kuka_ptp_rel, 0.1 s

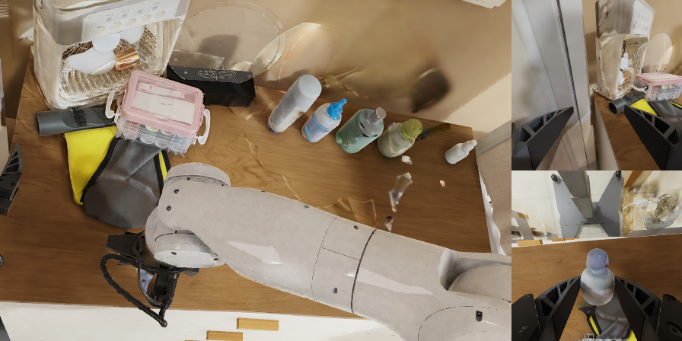R joints 48 -97 -42 -97 43 -19 52, 329 77 64, 2 1 -100, 6 100 1, 46. L joints 93 -82 -125 -127 6 48 -53, 463 330 99, 93 -21 -29, -23 -97 -3, 90. Camera 131 207 873, 39 -31 -87, 1 -94 34

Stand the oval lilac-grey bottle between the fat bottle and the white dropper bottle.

R: PTP_REL {A1 1.65, A2 2.85, A3 -1.19, A4 -3.85, A5 1.03, A6 3.89, A7 -2.28}
R: GRIP(0.1)
